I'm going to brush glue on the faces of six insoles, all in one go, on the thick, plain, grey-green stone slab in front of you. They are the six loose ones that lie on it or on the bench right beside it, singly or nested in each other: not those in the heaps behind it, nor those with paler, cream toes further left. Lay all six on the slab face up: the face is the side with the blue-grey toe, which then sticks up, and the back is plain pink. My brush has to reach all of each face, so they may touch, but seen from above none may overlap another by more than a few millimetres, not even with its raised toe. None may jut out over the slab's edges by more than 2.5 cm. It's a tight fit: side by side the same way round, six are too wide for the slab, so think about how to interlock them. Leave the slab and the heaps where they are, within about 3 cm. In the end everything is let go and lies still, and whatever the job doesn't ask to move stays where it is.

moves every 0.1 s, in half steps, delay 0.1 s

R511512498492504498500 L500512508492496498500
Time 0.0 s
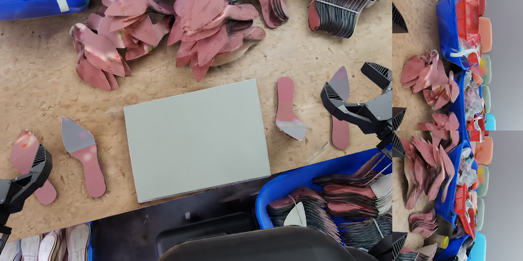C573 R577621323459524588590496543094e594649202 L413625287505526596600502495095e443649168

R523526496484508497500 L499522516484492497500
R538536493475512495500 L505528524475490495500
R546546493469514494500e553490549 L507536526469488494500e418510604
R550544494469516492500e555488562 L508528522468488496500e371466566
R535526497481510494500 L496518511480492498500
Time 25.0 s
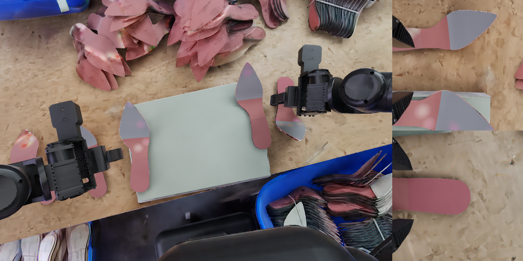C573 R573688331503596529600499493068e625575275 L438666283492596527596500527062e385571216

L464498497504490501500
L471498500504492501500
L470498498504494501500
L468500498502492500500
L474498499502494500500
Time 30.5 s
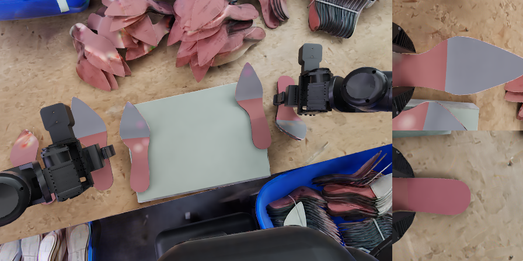C573 R573687332503595530600499494049e625575275 L436667286490594532595500532048e385572215

R500494498 L553472521500512500490
R500492498 L564468525502514500490
R500496498 L546480515502510500490
L546484515500510500490
L558484518498512500490
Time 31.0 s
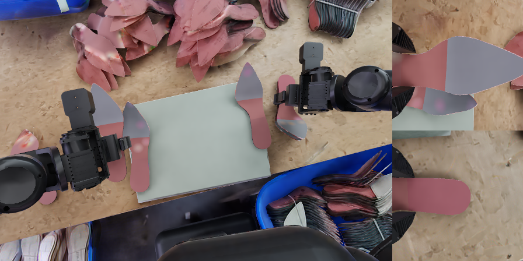C573 R573686332503595530600499494049e626575274 L448661291492594533597500523048e389566227

L568478528502516500490
L545486519502510500490
L545492517500510500490
L559494520498512500490
L567492524500514500490
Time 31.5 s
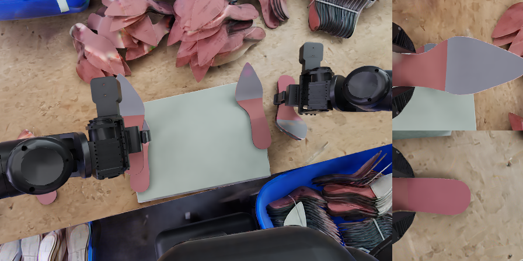C573 R573686331503596529600499494049e626575274 L462658296496594533599500513048e397561239

L547494518502510500490
L532508513500506498490
L527520509500504498490
L523522509500504500490
L520518504
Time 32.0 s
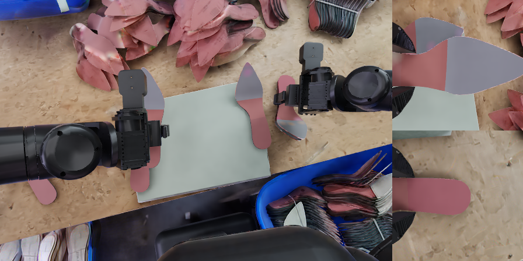C573 R573686331503596529600499494049e626575274 L472660300499594534600499505048e404561248

L515512505500504500490
L511510504
L509508504
L509508504
L509508504500502500490
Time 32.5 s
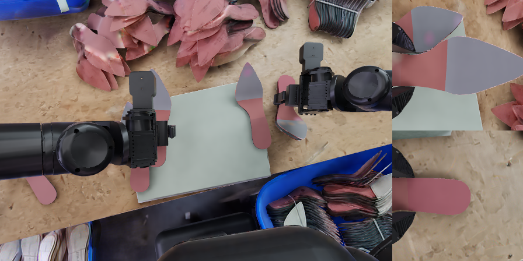C573 R573686331503596529600499494049e626575274 L476663301499594534600500503048e407562252

L509508504
L508506502500502500490
L504502501
hold
hold
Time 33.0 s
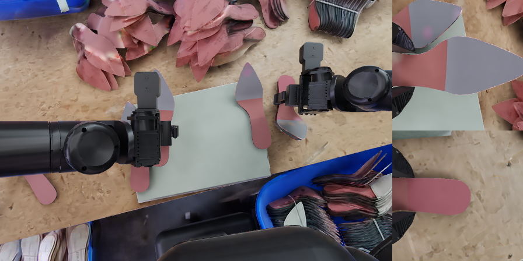C573 R573686331503596529600499494049e626575274 L477664301500594534600500502048e408563254

hold
R498476500 L502518500
R498452500 L502534498
R490434498 L499550494
R485430495502496502490 L499554496
R481432492 L499552496
R472438486502496500490 L499538496
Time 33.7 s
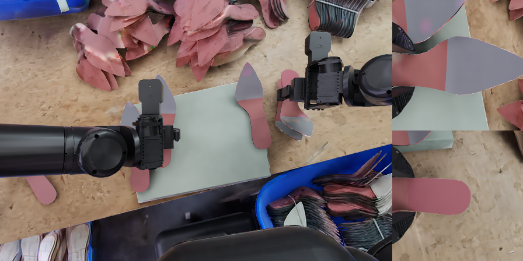C573 R571673330502596529600499495049e629572270 L478673302500594535600499502048e410568256

R460444478502492500490 L496526497
R458452475500492500490 L498518500
R451470470500492500490 L498512498
R442484464500490500490 L498506498
R441492460500488502490
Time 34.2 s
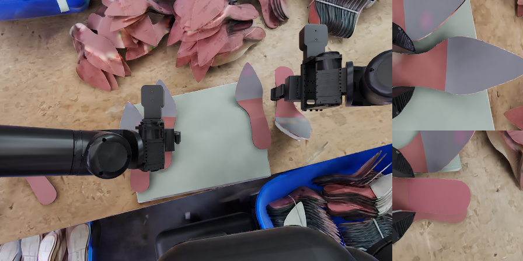C573 R559661323501596529600499501049e629569270 L478678301500594534600499502048e411571258

R443504460500488500490
R441512460498488500490
R443516458498488500490
R443518460500488500490
R443518458498488500490
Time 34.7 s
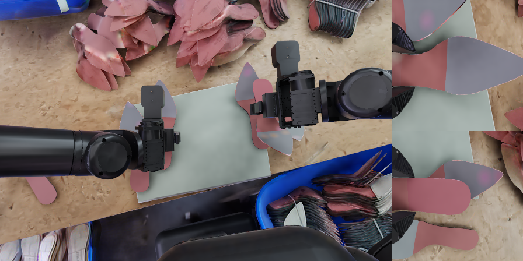C573 R547663314498596529600500509049e623567276 L478678301500594534600500502048e411571258

R447518461498490500490
R466512475500494500490
R474510478500494500490
R473508482500494500490
R471508480500494500490
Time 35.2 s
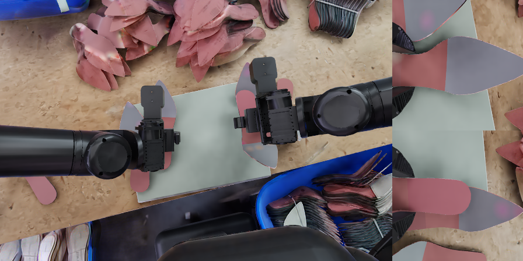C573 R537666307496596529599500515049e615568283 L477678301500594534600500502048e411571258

R476508485500494500490
R482508486
R485506491
R487504491
R487504491500496500490
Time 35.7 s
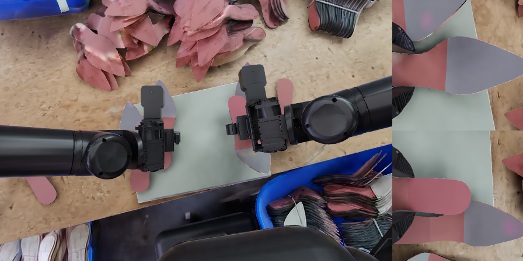C573 R532667304495596529598500518049e611568286 L477678301500594534600500502048e411571258

R489504492
R489504492
R489504494
R493502496
hold
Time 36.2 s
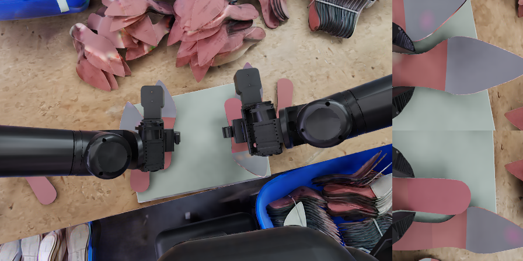C573 R530668303494596528598500519049e609569288 L477678301500594534600500502048e411571258

hold
hold
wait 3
R500514500 L500500500502500500514
R500526500 L500500500502500500508
R500540498 L495474495500498500506
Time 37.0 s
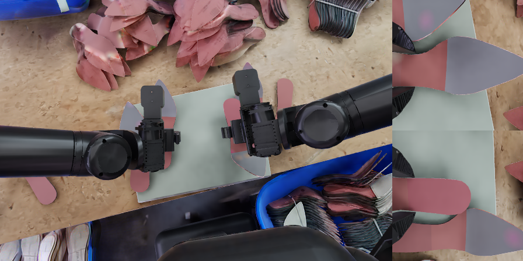C573 R529669303494596529598500519049e608570288 L478678301500594535600499502052e410571257

R500548498 L491446496
R502538498 L475436493502496500500
R502522498 L458444485502494500500
R500512500 L449450480500492500500
R500508500 L466466487
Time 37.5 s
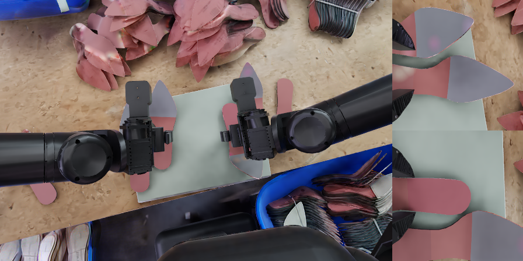C573 R529677303494596528598500519049e605574290 L471667298498594534600500506056e404565250

R500506500 L460480486502494500500
R500502500 L444490474500490500500
L433492470500488500500
L453492480500492500500
L453496480500492500500
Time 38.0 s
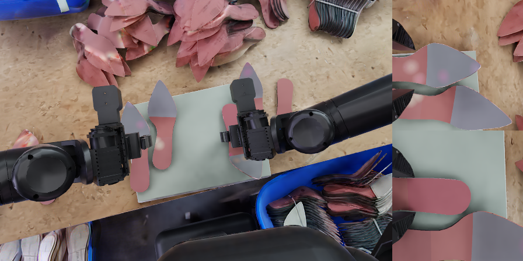C573 R529678303495596528598500519049e605574290 L458663293496594533599499514056e394564236

L442500476500492500500
L431504470500488500500
L451500480500492500500
L453500478500492500500
L442500476502490502500
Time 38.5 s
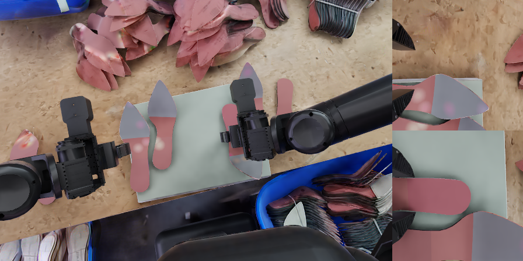C573 R529678302494596528598500519049e605574290 L444663286494594533598499521056e386569219

L433502470500488500500
L455500481500492500500
L452500484502490500500
L441500478502490500500
L432502474500488498500
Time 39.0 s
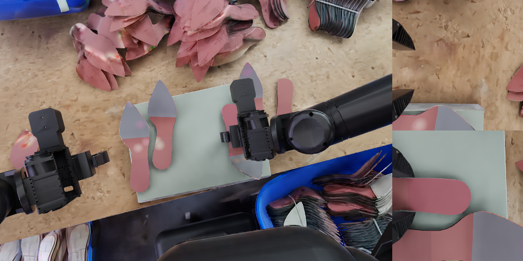C573 R529678302494596528598500519049e605574290 L431664280491594532596500528056e383578202

L452498486502490500500
L452498486502490500500
L441498478500490500500
L429500476502488500500
L450498486502490500500
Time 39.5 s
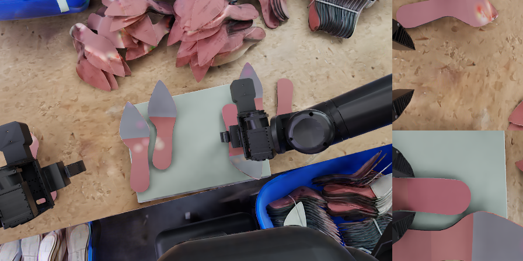C573 R529678302494596528598500519049e605574290 L417665274489595530593500536056e385595184

L448500483500490500500e513516464
L437500477500490500500e516514460
L430502472500488500500
L449502480502490502500
L456500485502492502500
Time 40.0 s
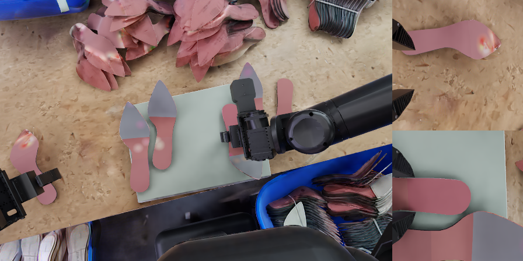C573 R529678302494596528598500519049e605574290 L403665268486595529590499544056e390602174

L460500486500494500500
L462500488500492500500
L469500490500494500500
L475500491e502490490
L479500492500496502500e500486490
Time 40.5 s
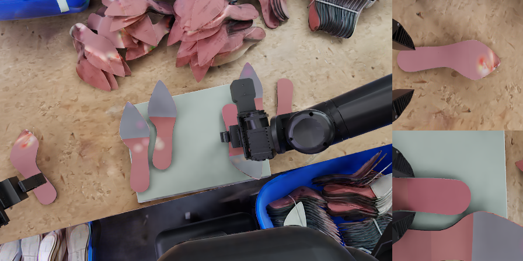C573 R529678302494596528598500519049e605574290 L395666265485595528588499548056e392604170

L483500493
L487500495
L484500497502498500500
L484500497
L485498495500496500500
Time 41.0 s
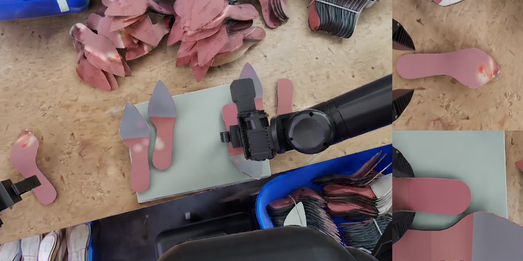C573 R529678302494596528598500519049e605574290 L391666263485595528587499550056e393603168

L490498498
L494500499
hold
hold
hold
R500500500500498500516
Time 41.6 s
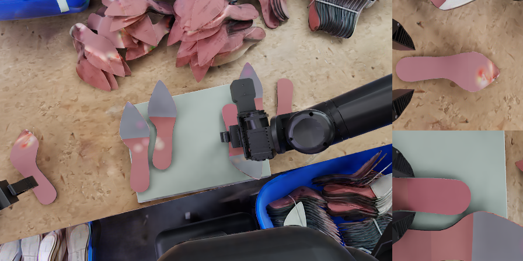C573 R529678302494596528598500519049e605574290 L390666263484595528586499551056e393603168

R500500500500498500516
R502500500498500498513
R502500500498500498506
hold
hold
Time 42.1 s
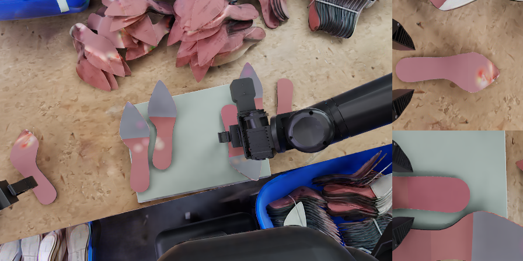C573 R530678303495596528598500520063e606573290 L390666262484595528586499551056e393603168

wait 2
R502478502
R505456505
R530440524504506503500
R556438538504510503500
R565462544504514501500
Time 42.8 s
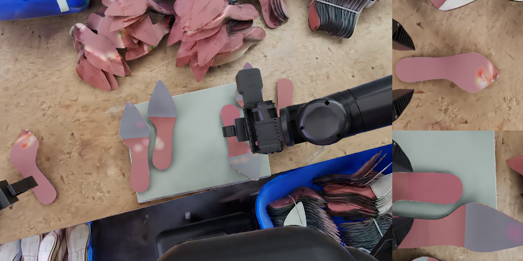C573 R534669305495596528598500518063e611570286 L390666263484595528586499551056e393603168

R562486545504512501500
R560498538502510500500
R559498540502512500500
R561500541502512500500
R559500540502512500500
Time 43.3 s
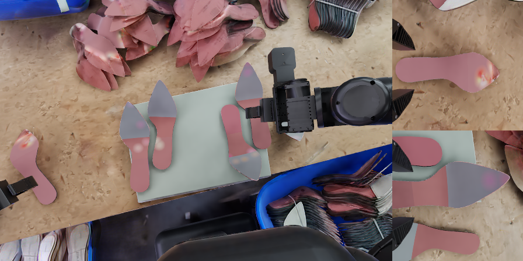C573 R550665317498595531600500508063e624570275 L390666263484595528586499551056e393603168

R559500540504512501500
R559500540504510501500
R554502535502510500500
R534500523502506500500
R527500518500506500500
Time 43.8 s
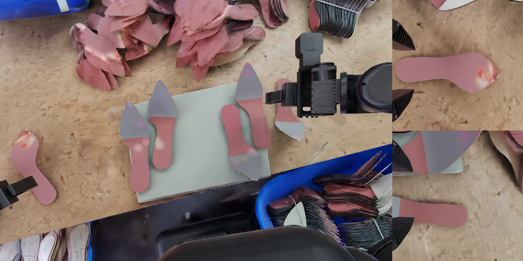C573 R562665325500594533600500500063e630572268 L390666263484595528586499551056e393603168

R529500518
R529500520502506500500
R524502515
R518502510500504500500
R516502509
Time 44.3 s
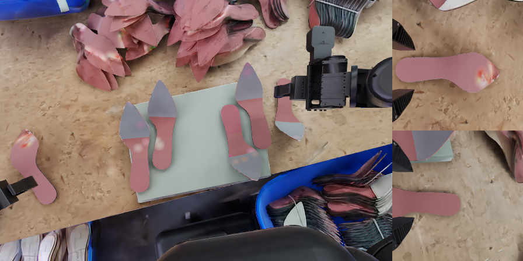C573 R569665329502594534600499496063e632573266 L390666263484595528586499551056e393603168

R513500509
R511502506500504500500
R511502506
R513502505
R511502504
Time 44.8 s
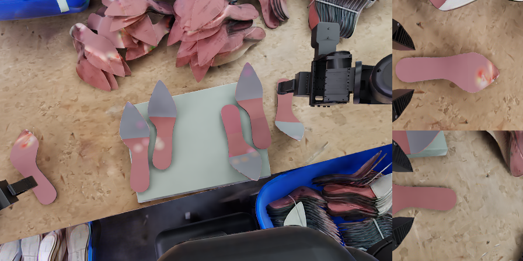C573 R571665331503594534600499495063e632573265 L390666263484595528586499551056e393603168

R505502503
hold
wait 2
R502522498502502502505
R502542498502502502505
R504564493
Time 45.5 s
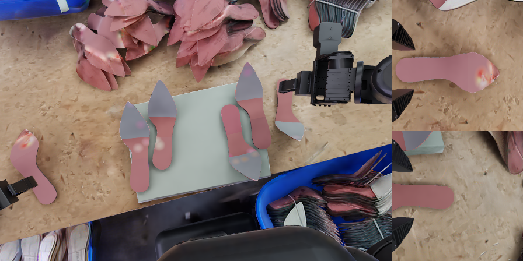C573 R572668332502594535600500494065e632574265 L390666263484595528586499551056e393603168

R501568494
R503556495
R503548495
R500542498
R501538496
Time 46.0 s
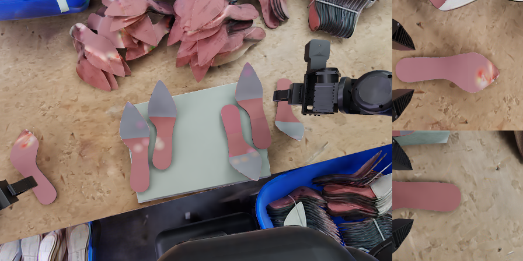C573 R572681332502594535600501493068e630576270 L390666263484595528586499551056e393603168

R500530498
R500526498
R500520498
R500512498
R500510500
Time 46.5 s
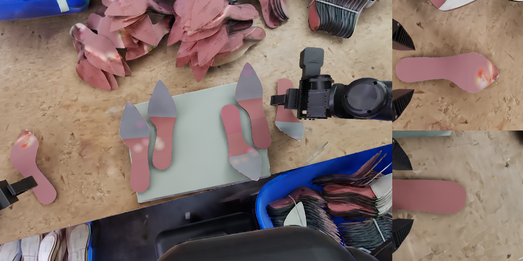C573 R572687331502594535600500493068e628578272 L390666263484595528586499551056e393603168

R500512500
R500514498
R500514498
R500512498
R500508498
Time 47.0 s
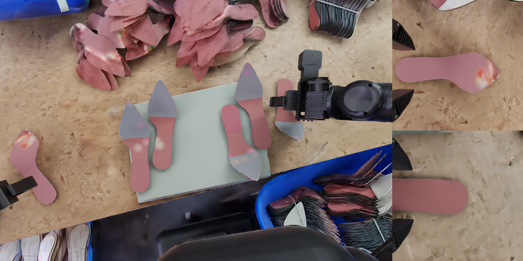C573 R573690331502594535600500493068e627579273 L390666263484595528586499551056e393603168

R498504500
hold
hold
hold
hold
R500500500500500500460
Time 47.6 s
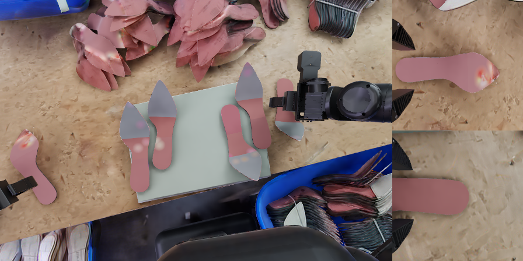C573 R573691331502594535600500493068e626579274 L390666263484595528586499551056e393603168

R500500500500500500460
R500500500500500500468
R500500500500500500480
R500500500500500500480
R500500500500500500480
R498474500
R498450498
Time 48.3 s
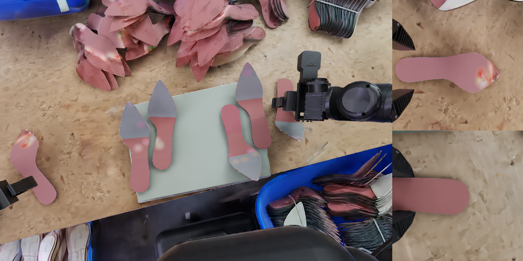C573 R573690331502594534600500494048e627578273 L390666263484595528586499551056e393603168

R490430500
R484426497
R480424496
R486452497
R477458493
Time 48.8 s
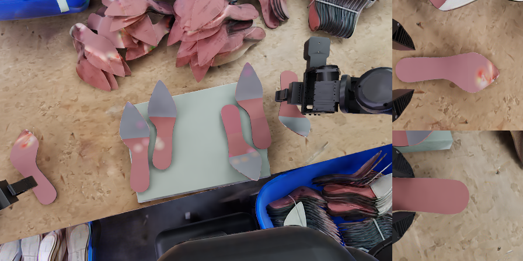C573 R570675330502594534600500493048e630575268 L390666263484595528586499551056e393603168

R467450483
R456438483500498500490
R473460491
R464472489
R449474478500498500490 Le496488499
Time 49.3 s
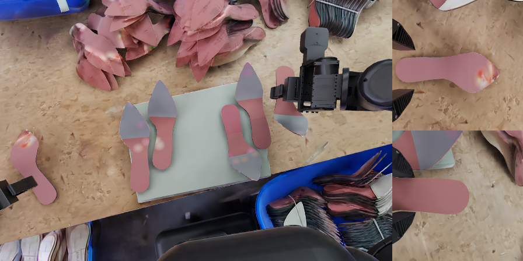C573 R563664327503594534600500493048e630572269 L390666263484595528586499551056e393603168

R436468471 Le496488499
R463480480
R459490480502496500490
R446496473
R430494463
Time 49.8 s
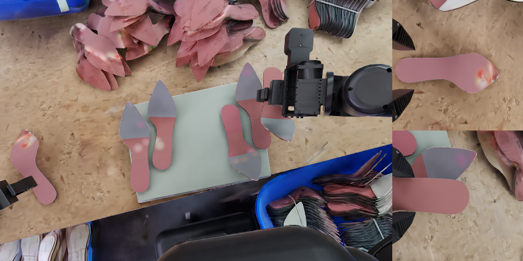C573 R551659322502594535600500495049e625569274 L389666262484595528586500551056e393602168

R458496475
R458502477498496500490
R446508473
R431508466
R460506476
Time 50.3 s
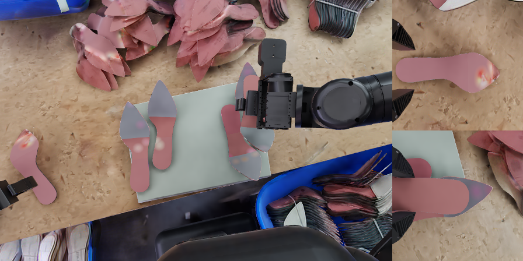C573 R537659316501594535600500496049e614568284 L389666262484595528586500551056e392601168

R460508478500496500490
R448512473
R434514464
R460510476
R460510478500496500490
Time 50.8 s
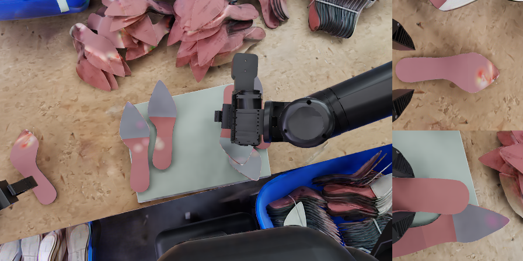C573 R524662310501594535600500497049e600570292 L389666262484595528586500551056e392601168

R446512475e431504527
R433514468e417508528
R459508482
R461510480498498498490
R448512475
